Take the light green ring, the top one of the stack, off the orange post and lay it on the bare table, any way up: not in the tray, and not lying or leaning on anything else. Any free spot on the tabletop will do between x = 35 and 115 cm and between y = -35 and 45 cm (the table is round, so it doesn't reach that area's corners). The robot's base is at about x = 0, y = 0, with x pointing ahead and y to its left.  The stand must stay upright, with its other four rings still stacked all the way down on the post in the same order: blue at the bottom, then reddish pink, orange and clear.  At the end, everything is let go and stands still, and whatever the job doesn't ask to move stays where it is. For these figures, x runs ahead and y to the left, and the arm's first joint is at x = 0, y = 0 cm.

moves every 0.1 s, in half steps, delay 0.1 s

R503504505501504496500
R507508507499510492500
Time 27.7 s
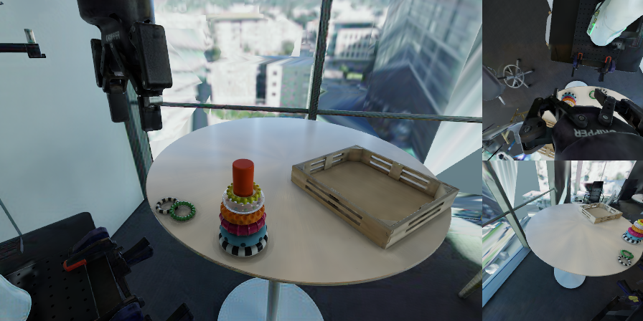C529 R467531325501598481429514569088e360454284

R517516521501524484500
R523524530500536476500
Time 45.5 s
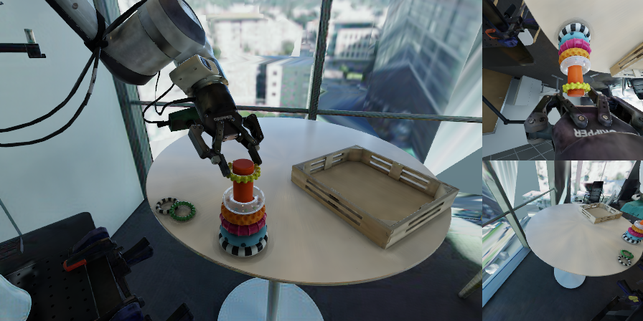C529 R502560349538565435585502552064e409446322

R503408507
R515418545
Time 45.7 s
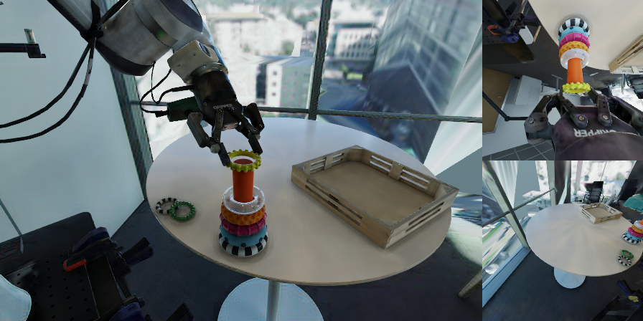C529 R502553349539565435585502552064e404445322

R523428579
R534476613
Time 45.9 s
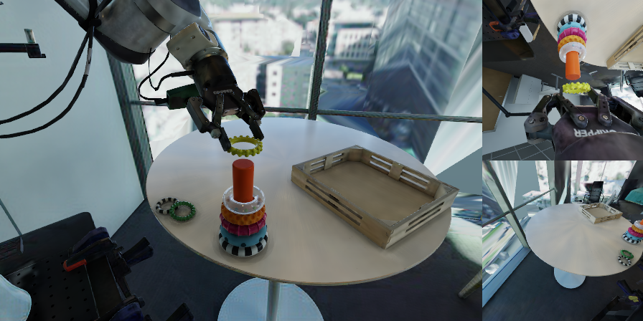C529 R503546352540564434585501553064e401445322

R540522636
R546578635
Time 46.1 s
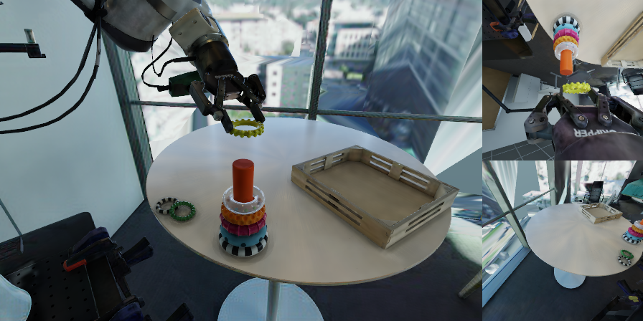C529 R504542359541563435584501554064e405446323

R554618629
R551650608502506500490
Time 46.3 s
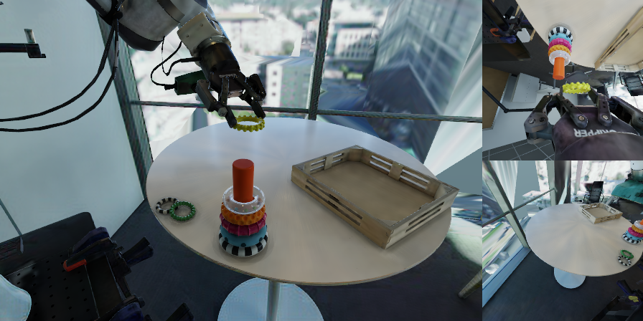C529 R505545369541564435584502555064e415449325

R547664593502506498490
R540668574503506496490
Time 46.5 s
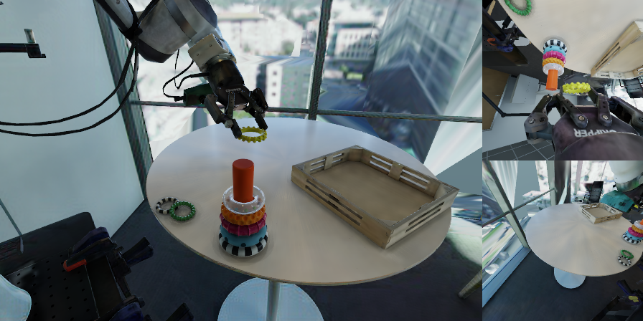C529 R508556376540564435584503555064e427454329

R534666562501506494490
R531662548501504494490
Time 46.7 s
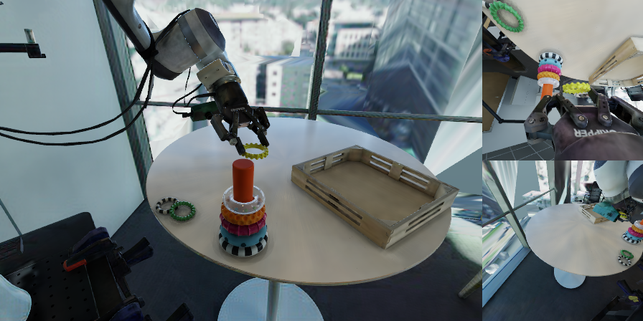C529 R509568380539565435584503554064e437461334

R526658541501504494490
R523640532501502492490
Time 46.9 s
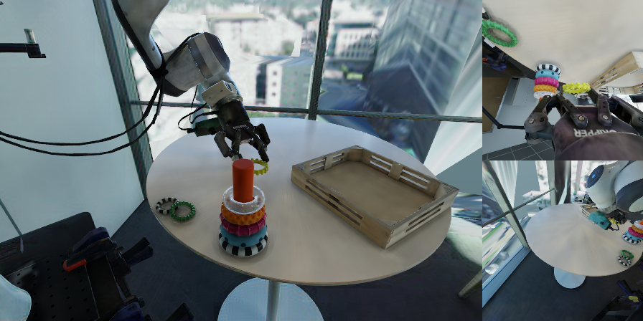C529 R510580382538564434585504553064e443468338

R522624528503502492490
R522594526505500493490
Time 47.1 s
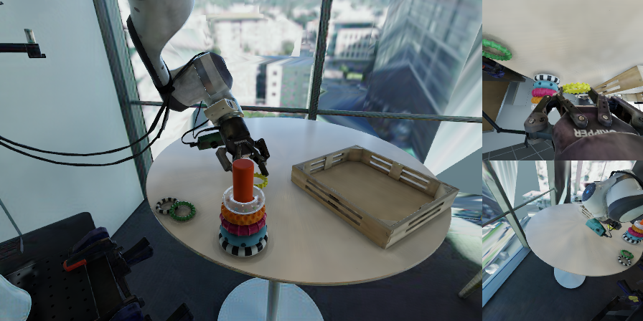C529 R510590383538563432585505552064e447474342

R520570524507500493490
R520548524508500491490
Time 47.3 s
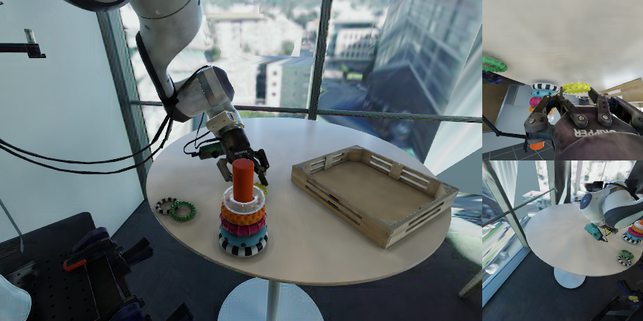C529 R510596383538563432585505552064e449478344

R519534521508500491490e503520521
R517524521508498491490e499512518
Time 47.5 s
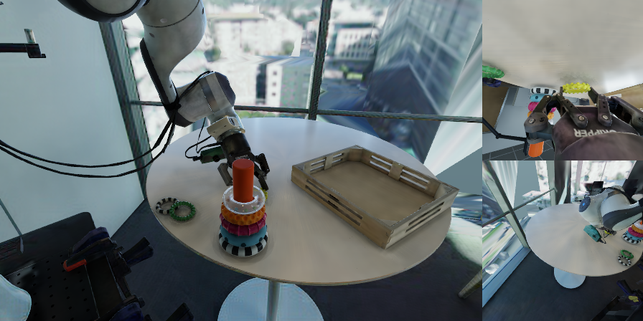C529 R511600384537563432586505552064e450481345

R513516520505498493490
R509512518507500493490
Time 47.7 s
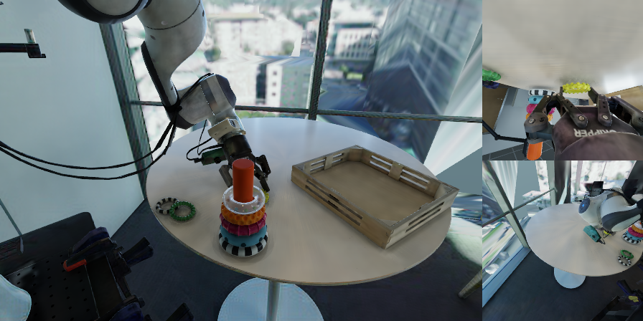C529 R512601384538563432585504552064e450481346

R509512518507500495490
R510512516507500495490
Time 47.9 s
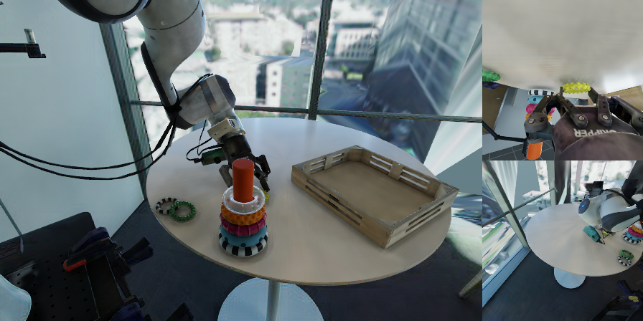C529 R512601384538563432585504552064e450481346

R508512513507500495490
R506512511505500495490
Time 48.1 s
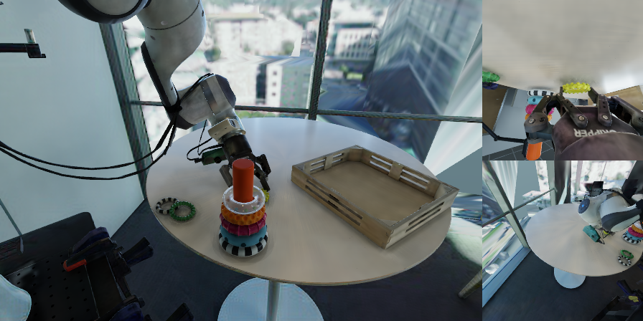C529 R512602385539563433585503552064e450481346

R505508509
R505506507
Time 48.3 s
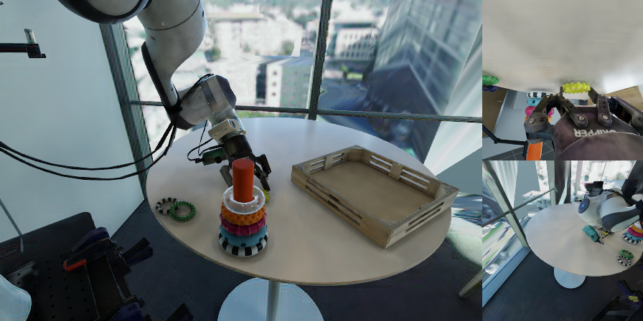C529 R512602386539564434586502552064e450481346

R505502505
R504500501
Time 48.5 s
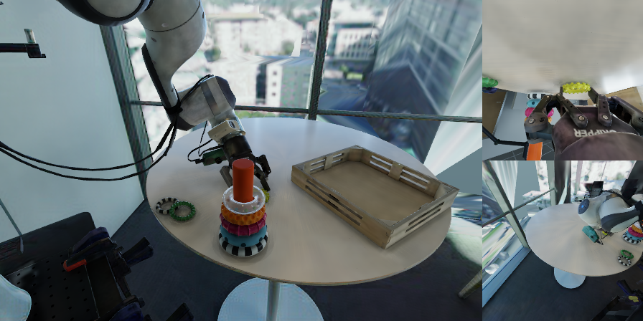C529 R512603386539564434585501552064e450482347

hold
hold
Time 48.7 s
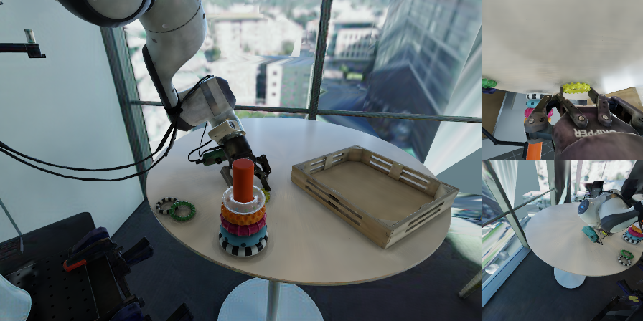C529 R513603386540564434585501552064e450482347

hold
hold
R500500500500500500524
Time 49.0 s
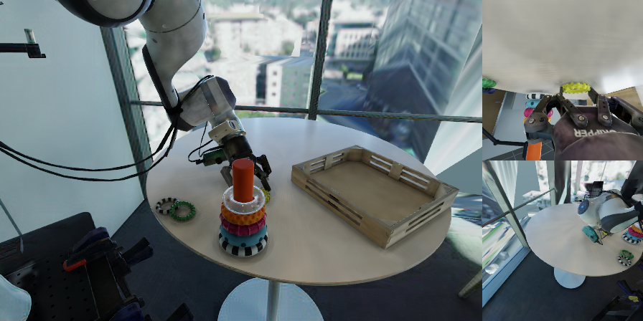C529 R513603386540564434585500552064e450482347

R498498500500500500524
R498492502500500500524
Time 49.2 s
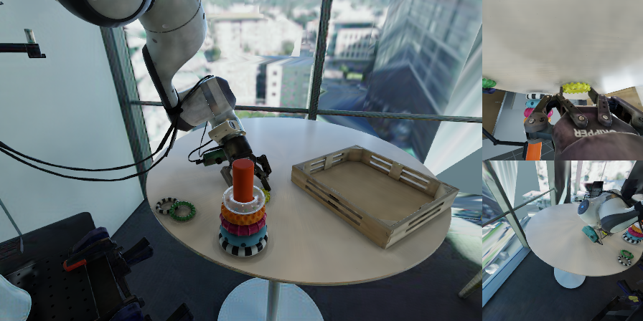C529 R513603386540564434585500552068e450482347

R497484504500500500515
R492462509500500500507
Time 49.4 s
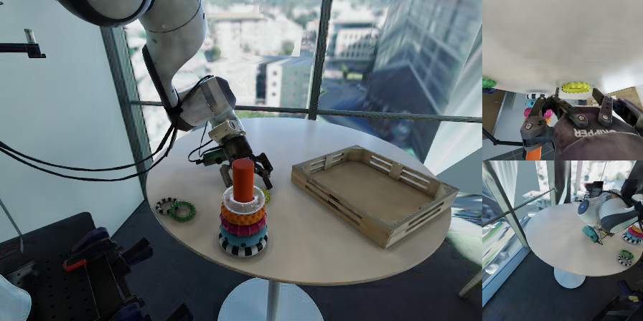C529 R513603386540564434585500552085e450482347

R487440516
R483420519
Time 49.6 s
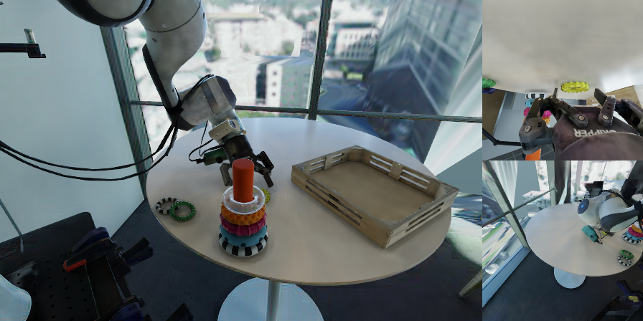C529 R513602387541564435585500552088e450482347

R477408518e456450499
R474418510495502505500e457454501
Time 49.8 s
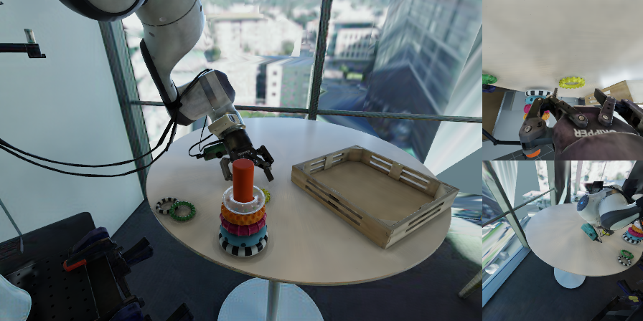C529 R513598390542564436585498553088e448480347

R475432504495500505500
R481454495495500505500
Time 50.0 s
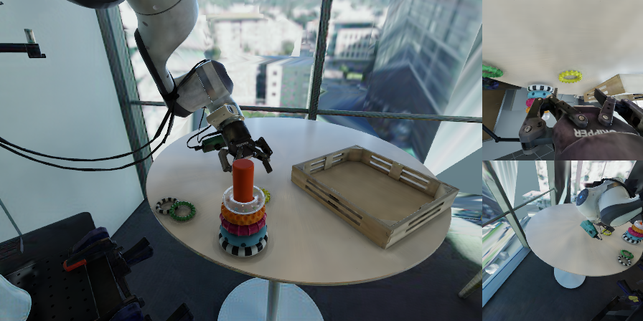C529 R512593392542565436585498553088e446477347

R486472488493502505500
R487482480493502505500
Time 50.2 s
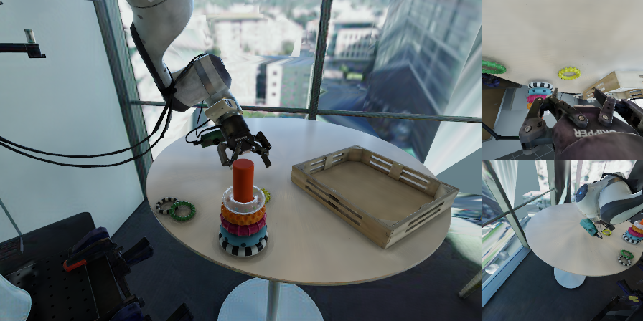C529 R512590393542565436585497553088e445476347

R487486480493502505500
R487486484495502505500
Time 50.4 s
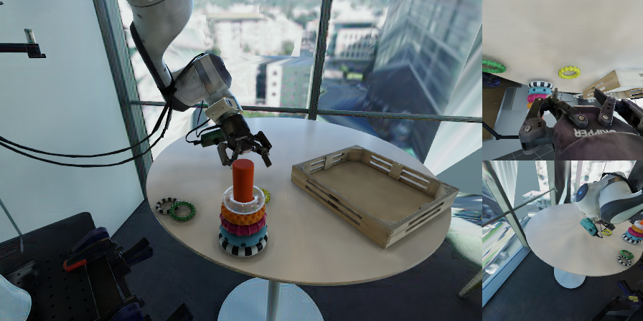C529 R512590393542565436585497553088e444476347

R484486485495502505500
R488486488495500503500
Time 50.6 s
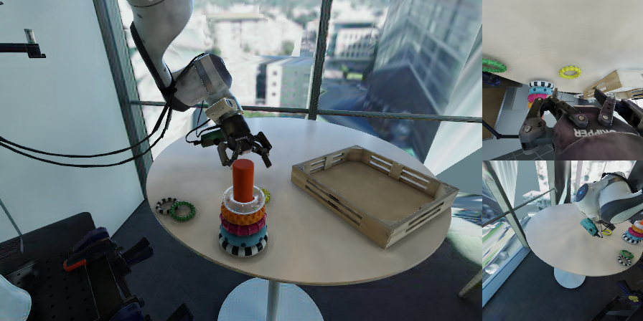C529 R512590392541565435585499552088e444476347

R491486490
R493492493
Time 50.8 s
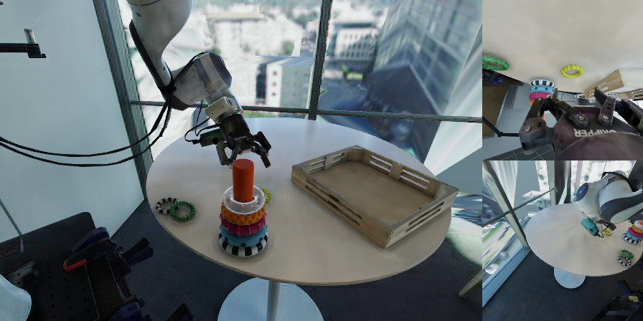C529 R511589391540564435585500552088e444475347

R497496495
hold
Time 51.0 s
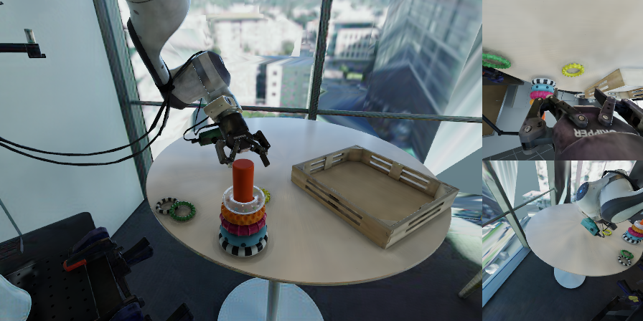C529 R510588391540564434585500552088e443474347

hold
hold
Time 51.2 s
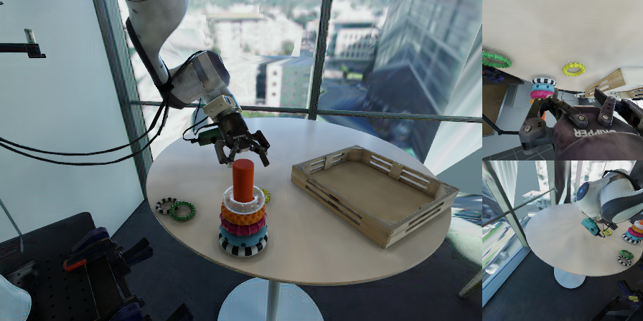C529 R510587390540564434585500553088e443474347

hold
hold
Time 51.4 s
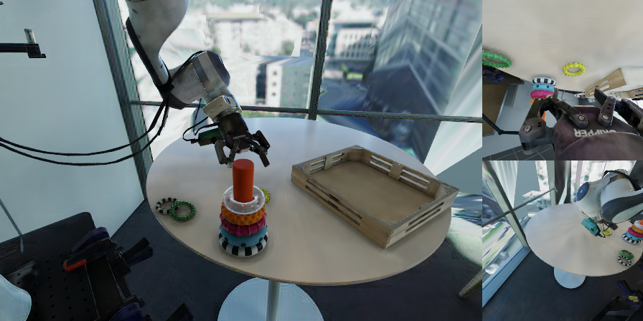C529 R510588390540564434585501553088e443474347

hold
hold
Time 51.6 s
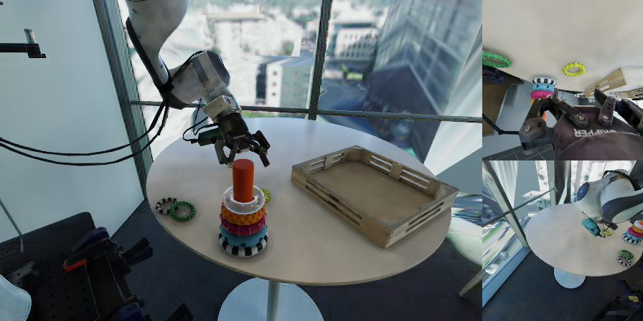C529 R510588390540564434585501553088e443474347

hold
hold
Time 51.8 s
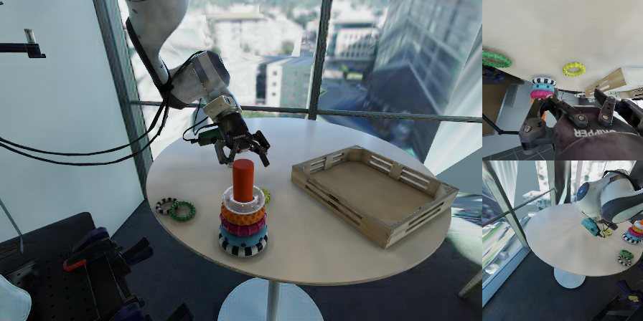C529 R510588390540564434585501553088e443474347

hold
hold
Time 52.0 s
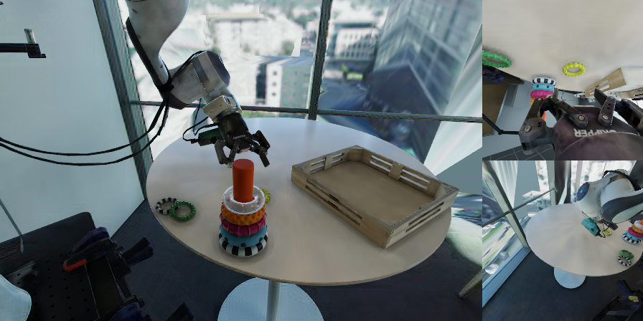C529 R510588390540564434585501553088e443474347

hold
hold
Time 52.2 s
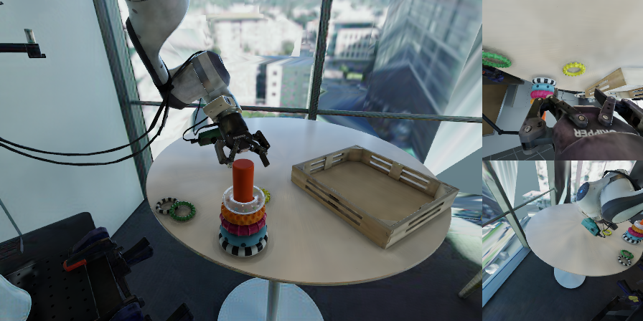C529 R510588390540564434585501553088e443474347

hold
hold
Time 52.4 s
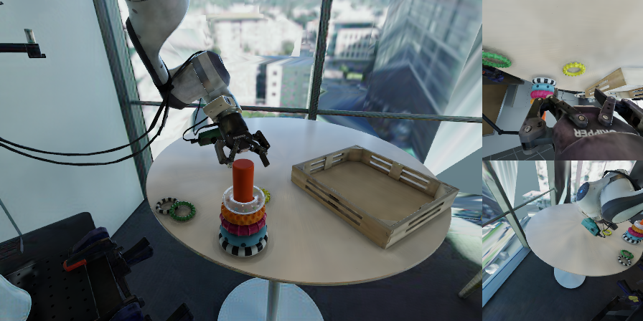C529 R510588390540564434585501553088e443474347

done
